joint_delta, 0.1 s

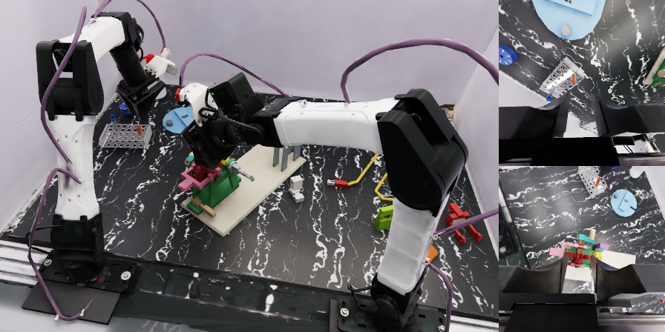R joints 60 96 72 -10 -3 -11, 240 110 172, 36 74 -57, 93 -35 13, 49. L joints 7 125 116 -74 10 41, 425 346 117, 17 -16 -97, -58 -82 4, 44. Camera -351 -97 716, 71 13 -69, 18 -98 0

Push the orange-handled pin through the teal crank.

R500500500500500500501 L486521512479436540499
